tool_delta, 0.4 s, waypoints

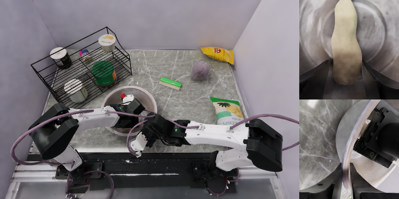R -7 760 292, -61 76 23, -54 -61 58, 15. L -96 836 350, -4 88 48, 100 2 6, 59. Camera 861, 2 86 51, 100 -2 0

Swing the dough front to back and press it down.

R500500500500500500492 L529502451496492505499
